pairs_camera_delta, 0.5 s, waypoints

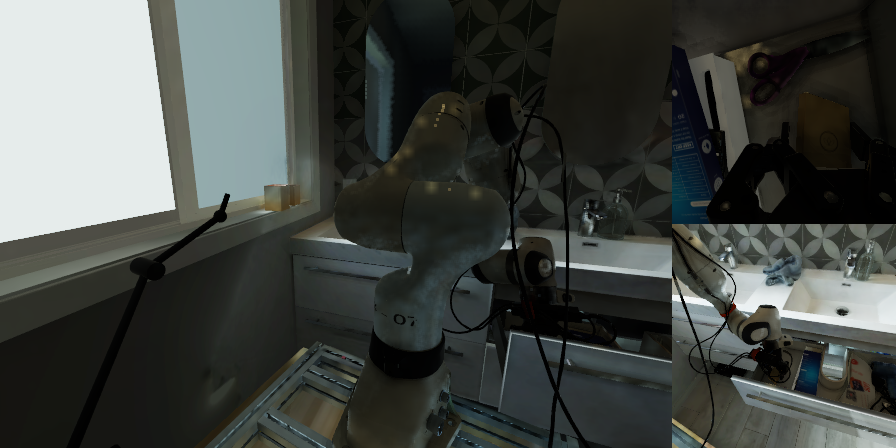R 559 384 790, 0 99 -10, -82 6 57, 60. Camera 324, -1 -97 -23

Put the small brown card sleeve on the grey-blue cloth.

position x=-3 y=-1 z=+6 rotation rx=-0.2 ry=-0.2 rz=+0.5 grip=+1
